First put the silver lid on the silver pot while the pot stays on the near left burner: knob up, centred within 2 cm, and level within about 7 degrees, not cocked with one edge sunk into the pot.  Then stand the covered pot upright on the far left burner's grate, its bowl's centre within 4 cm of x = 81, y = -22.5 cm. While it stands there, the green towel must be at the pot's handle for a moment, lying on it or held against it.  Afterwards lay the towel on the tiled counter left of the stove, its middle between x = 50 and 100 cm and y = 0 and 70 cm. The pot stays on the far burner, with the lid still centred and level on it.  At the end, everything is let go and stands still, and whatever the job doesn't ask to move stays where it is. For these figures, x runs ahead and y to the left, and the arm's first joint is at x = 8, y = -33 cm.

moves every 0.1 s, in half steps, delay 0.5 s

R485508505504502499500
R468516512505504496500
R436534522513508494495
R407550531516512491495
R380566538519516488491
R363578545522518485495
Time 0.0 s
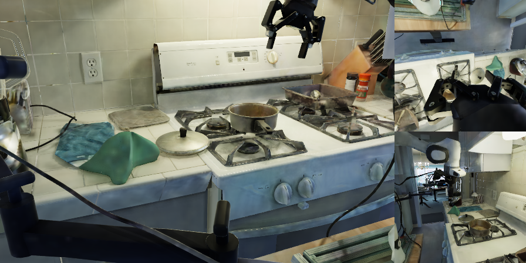C522 R551531444475595483408472474088e619445350

R357584551524520484491
R352584557526520483495
R351584561526520483490
R350584564525520486495
R351590566522518489488
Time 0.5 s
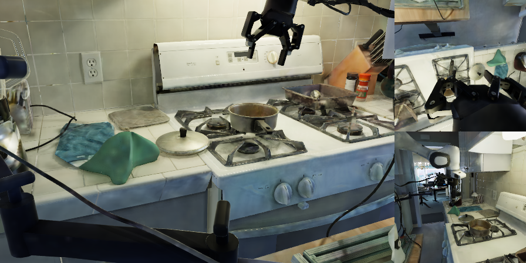C522 R533541449480598497404480478079e611443359

R353596567520518490493
R369594564517518493488
R382590558513516494494
R406570546510514497493
R425550536508510498500
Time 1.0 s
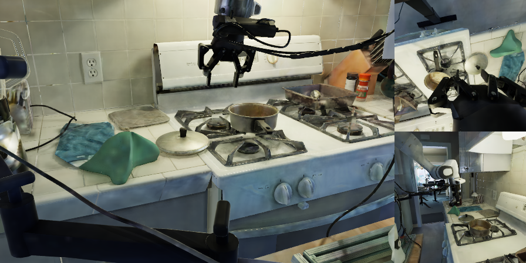C522 R510554456491598515401493485067e598443375

R454524527506508498500
R475506520506506498500
R491496518504504499500
R500492513
R503492510
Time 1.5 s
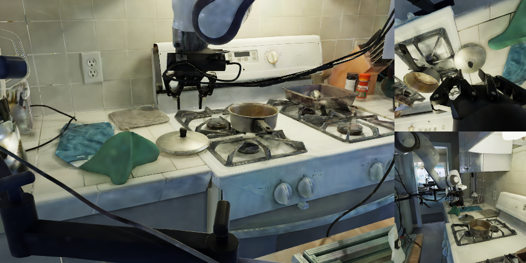C522 R491570463497597524400499492053e585450395

R503494510
R504496507
R503498503
hold
hold
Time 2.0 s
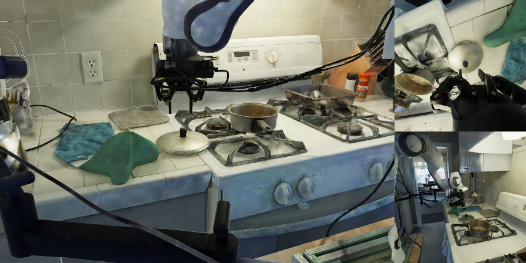C522 R488572465497597525400498493053e581452399

hold
hold
hold
R500518506
R501536510
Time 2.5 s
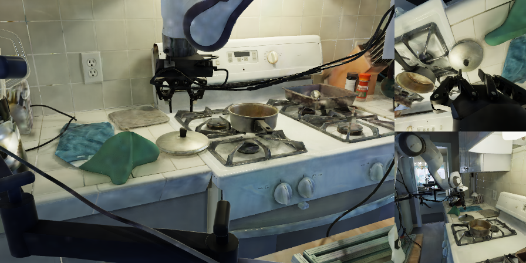C522 R488571466498597526400499494053e581453400

R500560515
R495578518
R490580514
R487576511
R485564507
R484552503
R484532503
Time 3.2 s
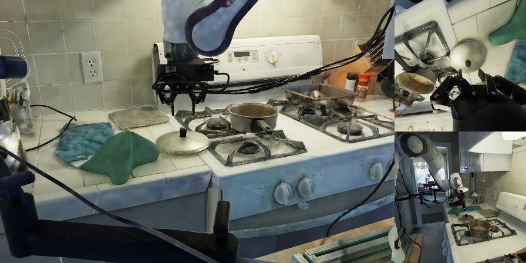C522 R490578468500596527400502494053e579455402

R485516500
R486506502502500506460
R488502502502500506460
R490502501499500504460
R491502499499498504460
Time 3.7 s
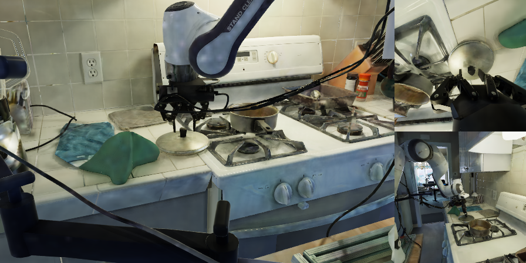C522 R490588469500597526400502494053e576458407

R492502500499498504468
R496504499499498503474
R497504499499500503474
R499504498498500501474
R499504498
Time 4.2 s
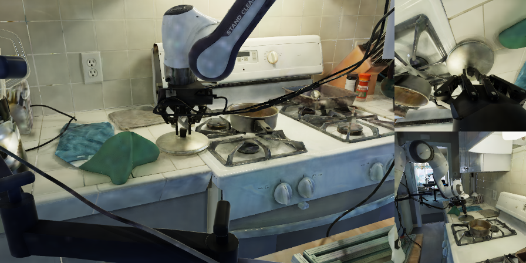C522 R489589469499596527400501494027e575459407

R501504497
R501504497
R501504497
R501504497
R501504497
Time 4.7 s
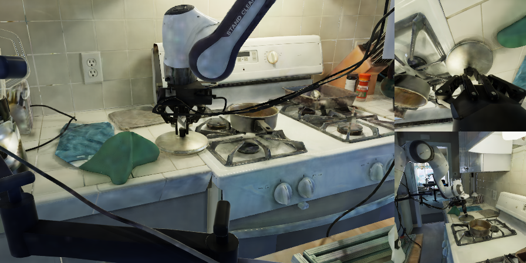C522 R488589469498596526400499495026e575459407

R501504497
R501504497
R501504497
R501504497
R501504497
R501504497
R504484499
R504464499
R511422503
R519382507
R554350525
R590332539505498496490
R632358555507498496490
R663394560506498494490
R680438559504498492490
R684466558502498493490
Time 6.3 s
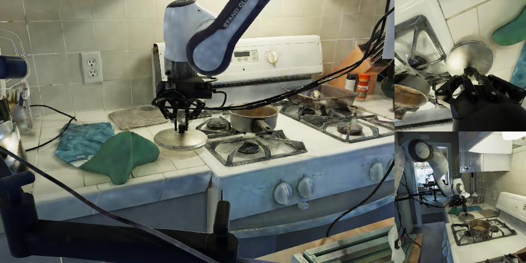C522 R489579472496597524400497495026e580456404

R663478554
R643480548
R606478532506498498490
R575474518506498500490
R542472501506496500490
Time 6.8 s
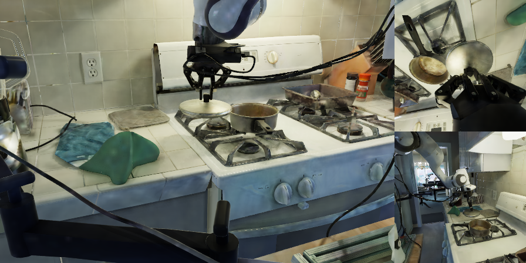C522 R512566485498597524400499495026e589449398

R523470493
R513468489
R512468490
R512468490
R510472491
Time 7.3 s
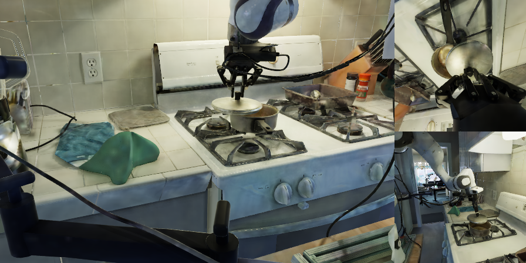C522 R532568493498597524400499495026e595447396

R510480493
R506490494
R503498497
hold
R499506503
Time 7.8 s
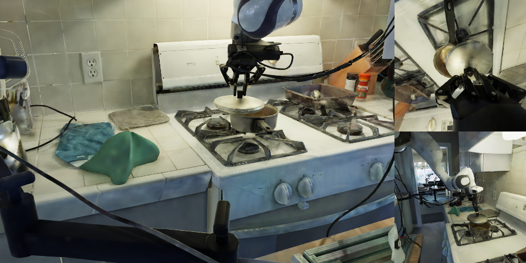C522 R532565493497597526400499494026e595447394

R497504503
R497504505
R497504505
R497504503
R497504503
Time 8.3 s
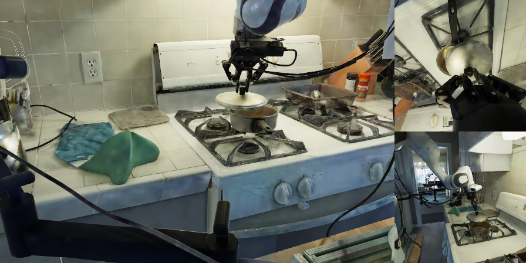C522 R534563492498596527400499494026e596446391

R495504504
R495502504
R495500506
R497498503
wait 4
R517502507
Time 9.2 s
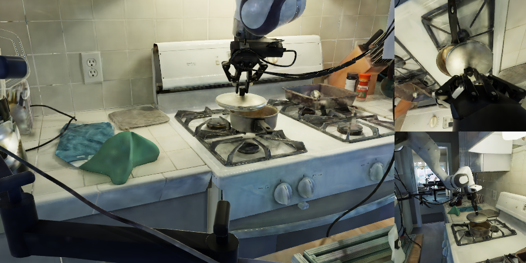C522 R533564492498596526400499494026e596446392

R533506517
R555508527
R570512535
R562518531
R549524522
R524532511
R509536503
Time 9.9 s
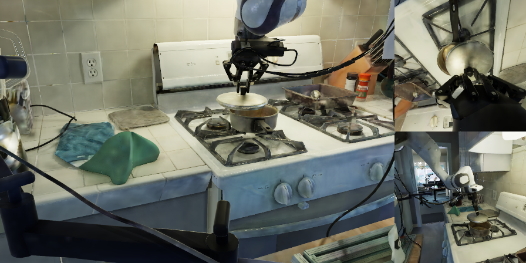C522 R536564494498597526400500494026e597446392

R502538499
R502536499
R504526501
R505516503
R507506502506500500527
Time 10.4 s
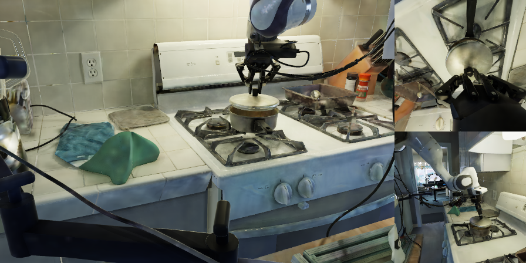C522 R545568498499597525400500494026e598447395

R507506502504500499527
R506506500504500499527
R506506500504500499519
R504506501504500499511
R501506497
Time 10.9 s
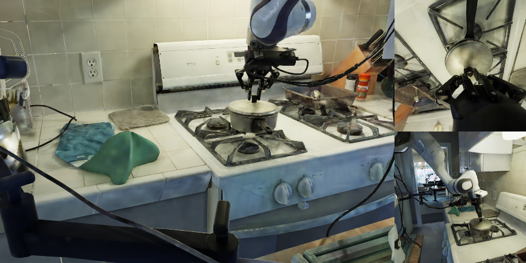C522 R544571498498597524400499494026e597447397

R499504496
R496502495
hold
hold
hold
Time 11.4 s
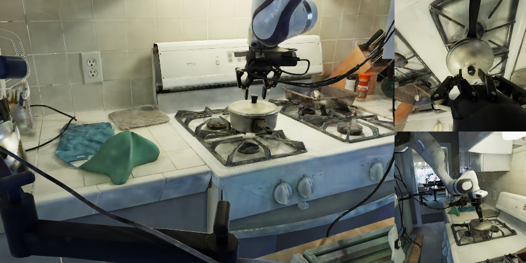C522 R546572499498597525400500493053e597447397

hold
hold
hold
hold
hold
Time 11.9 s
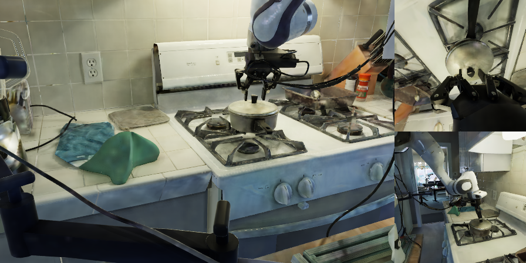C522 R545572498498597526400500494053e597447397

hold
R500478500
R500458500
R502438472
R505424442496500499500
R507446387491498499500
R509476342487496500500
R513516333489496499494
R518542343489496499494
R518546383494498500491
R512540419
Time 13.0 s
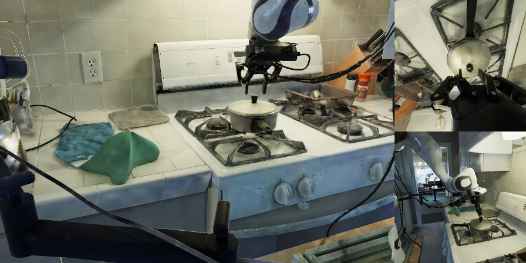C522 R545565495498596527400500495053e599445391

R507522454
R500508475
R498498486
R495494491
R495494491
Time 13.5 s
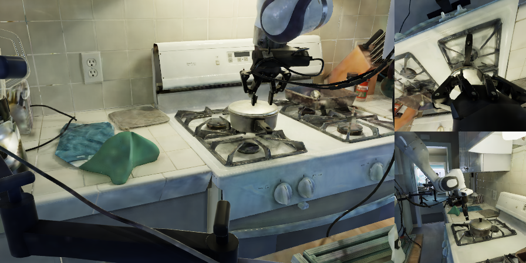C522 R547570471499598522400501493044e601443378

R495494491
R496496493
R498496494
hold
hold
R505500503
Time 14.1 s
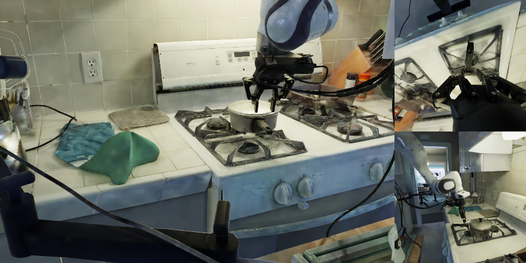C522 R547572469499598521400500493044e602442376

R505502503
R503502503
hold
hold
hold
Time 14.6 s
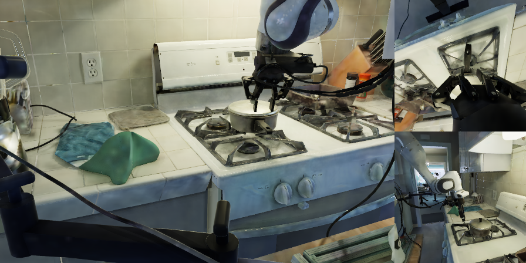C522 R546571468498598522400499494044e602442375

R498520501
R498538501500496500500
R498558501
R499572504
R498580507
R495580510
R492568515497502499481
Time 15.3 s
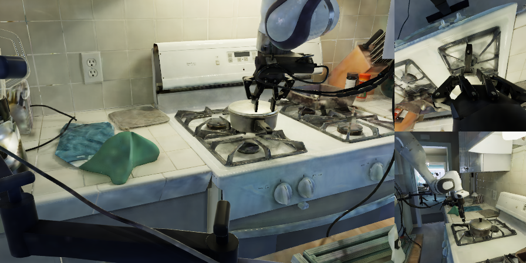C522 R547572468498598522400499494044e601442376

R490556520498502501481
R488536529498502501484
R486520536500502500493
R489512531
R491510524
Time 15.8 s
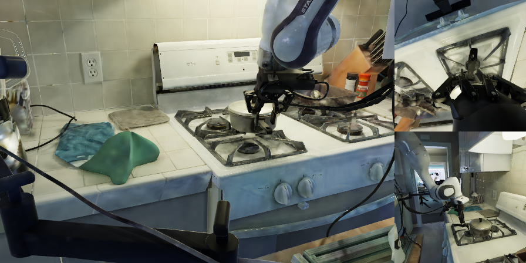C522 R548584467498598521400500491042e599444384

R495510516
R496510514
R497510511499504498475
R497510511499504498475
R499510511499502498477
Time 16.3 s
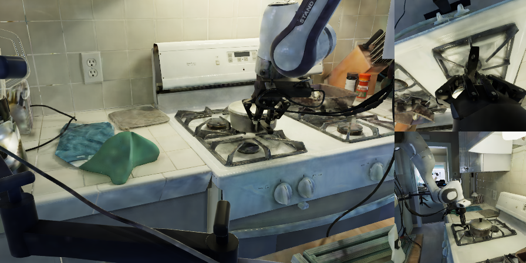C522 R547587470497598521400499491025e598445390

R500508508499502498481
R501508504499502498481
R502506499499500498481
R503506497
R503506495
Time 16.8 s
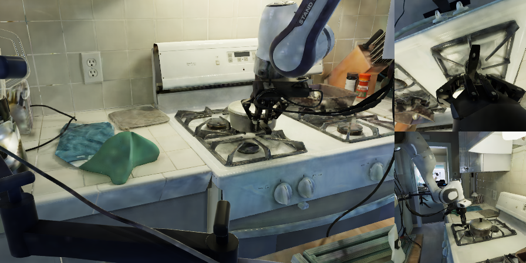C522 R546587471497598521400499492020e598445391

R503506495
R503506495
R503506495
R503506495
R503506495
